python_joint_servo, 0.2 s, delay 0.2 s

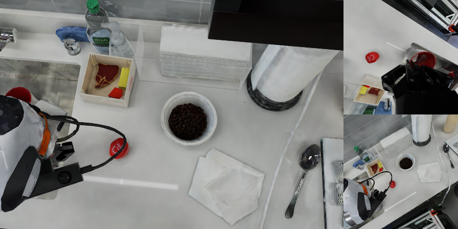R joints -5 -21 16 -166 17 141 -31, 312 67 118, -8 7 -99, -45 89 10, 7. Camera 228 -235 948, 28 3 -96, 13 -99 0
arm.servo_j([-0.081, -0.368, 0.284, -2.902, 0.295, 2.457, -0.536])
arm.gripper.move(0.007)

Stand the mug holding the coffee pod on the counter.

arm.servo_j([-0.195, -0.513, 0.149, -2.976, 0.210, 2.426, -0.711])
arm.gripper.move(0.000)
